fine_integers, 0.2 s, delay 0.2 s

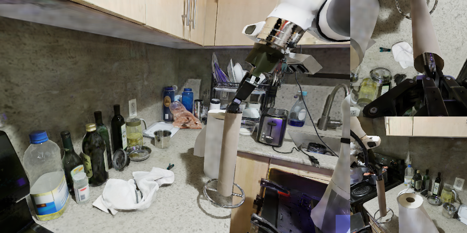R 323 79 366, 38 8 -92, -20 98 0, 9. Camera 221 561 486, 49 -81 -32, -85 -53 2
32271,7946,36621,-2809,27269,615,922

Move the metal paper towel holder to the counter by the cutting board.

26962,3008,38716,-1829,27150,367,23
